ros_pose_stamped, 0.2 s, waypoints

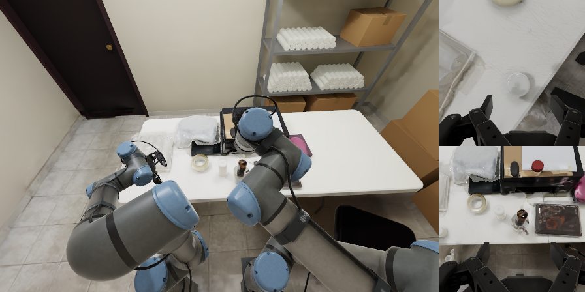R 372 -139 434, 47 -1 -88, -1 -100 1, 87. L 449 285 131, 13 -16 -98, -82 -58 -2, 82. Camera -82 -50 982, 66 0 -75, -4 -100 -3
right_pose: {position: {x: 0.3724, y: -0.1393, z: 0.4337}, orientation: {x: 0.970, y: -0.006, z: 0.244, w: 0.005}}
right_gripper: {position: 0.0872}
left_pose: {position: {x: 0.4489, y: 0.2847, z: 0.1311}, orientation: {x: 0.883, y: -0.458, z: 0.093, w: 0.040}}
left_gripper: {position: 0.0823}

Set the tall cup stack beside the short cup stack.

left_pose: {position: {x: 0.4520, y: 0.2847, z: 0.1017}, orientation: {x: 0.864, y: -0.496, z: 0.077, w: 0.043}}
left_gripper: {position: 0.0826}
